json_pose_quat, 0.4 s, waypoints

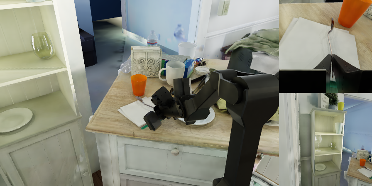R 410 -180 43, 85 -14 -50, 0 -97 26, 1. Camera -33 314 524, 63 -58 -52, -68 -74 0
{"arm": {"position": [0.410, -0.180, 0.043], "rotation": [0.114, 0.865, 0.062, 0.485], "gripper": 0.001}}

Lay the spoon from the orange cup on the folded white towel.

{"arm": {"position": [0.409, -0.181, 0.032], "rotation": [0.113, 0.865, 0.055, 0.486], "gripper": 0.000}}
